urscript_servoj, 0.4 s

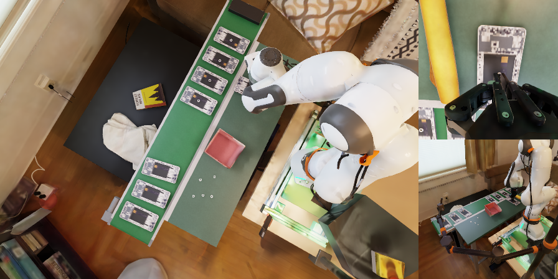R joints -13 16 -10 -151 9 166 -39, 381 -178 314, -2 -1 -100, -13 99 -1, 9. Camera 374 217 1407, 5 -8 -100, -85 -52 0
servoj([-0.2251, 0.2760, -0.1683, -2.6382, 0.1547, 2.9014, -0.6801])
rq_move(229)

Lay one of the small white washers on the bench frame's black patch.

servoj([-0.2791, 0.2788, -0.1185, -2.6403, 0.2177, 2.9204, -0.7468])
rq_move(115)
